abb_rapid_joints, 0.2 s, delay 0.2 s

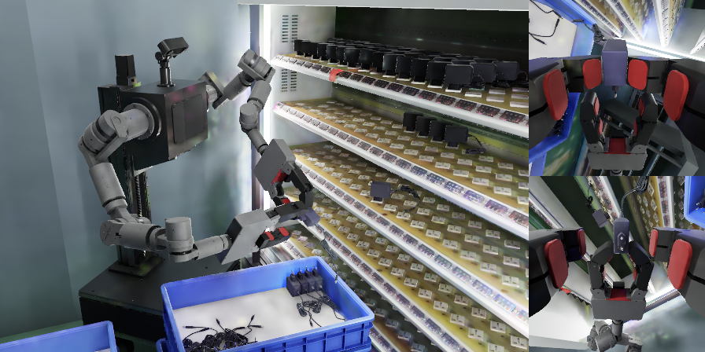R joints 130 -68 89 57 98 -78 -139, 581 -228 392, 42 90 -12, -50 12 -86, 106. L joints -39 110 -157 91 -54 -43 -29, 595 -139 390, 68 -56 -48, 48 -16 86, 11. Camera 986 -1615 1076, -32 88 -34, 94 34 0
T_ROB_R: MoveAbsJ [130.5,-68.0,89.5,57.2,98.4,-77.6,-139.0], vmax, fine, tool0;
T_ROB_R: g_MoveTo 106.0;
T_ROB_L: MoveAbsJ [-39.5,109.5,-156.5,91.0,-54.4,-43.3,-28.9], vmax, fine, tool0;
T_ROB_L: g_MoveTo 11.0;

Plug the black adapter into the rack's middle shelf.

T_ROB_R: MoveAbsJ [130.5,-68.1,89.4,57.4,98.4,-77.6,-138.9], vmax, fine, tool0;
T_ROB_R: g_MoveTo 105.6;
T_ROB_L: MoveAbsJ [-45.8,113.4,-156.5,98.1,-54.3,-53.5,-21.9], vmax, fine, tool0;
T_ROB_L: g_MoveTo 0.1;
